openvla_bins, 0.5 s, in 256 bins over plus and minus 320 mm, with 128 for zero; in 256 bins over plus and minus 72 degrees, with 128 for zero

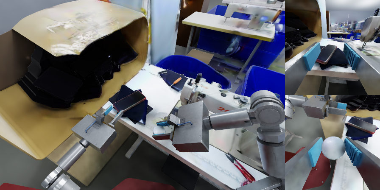R 59 127 484, -72 28 63, 32 -67 67, 45. L -119 71 591, 51 -59 62, 86 35 -37, 50. Base. Head 9 46. Camera 586, 0 -70 -72

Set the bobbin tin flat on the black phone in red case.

128 128 128 128 128 128 119 128 128 128 128 128 128 172 131 137 133 128 128
